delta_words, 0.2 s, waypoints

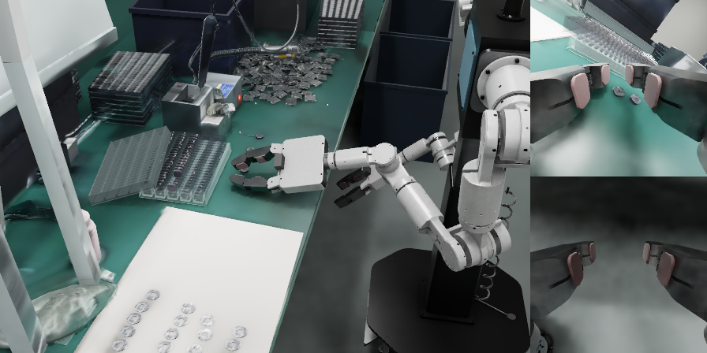R 296 1583 2096, -73 67 14, 18 0 98, 101. L -90 1126 1597, -92 31 24, 9 -44 89, 39. Base. Camera 1165, 0 58 81, 100 0 0

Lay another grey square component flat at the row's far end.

R right 0 tipaway 0 L left 1 up 11 tipnear 2 open 1 B500500500
